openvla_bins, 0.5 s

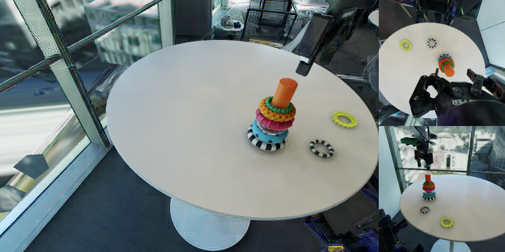R 247 -115 404, -4 73 68, -79 39 -47, 88. Camera 449, 1 -70 -72

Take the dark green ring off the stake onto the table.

119 135 145 133 130 126 254
